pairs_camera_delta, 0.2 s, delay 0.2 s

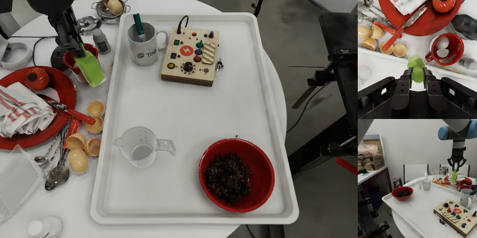R -216 -156 500, 0 45 89, -26 -86 44, 18. Camera 568, 0 -45 -89

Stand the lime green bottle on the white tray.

position x=+88 y=+17 z=+13 rotation rx=+0.2 ry=-3.7 rz=-8.2 grip=-18
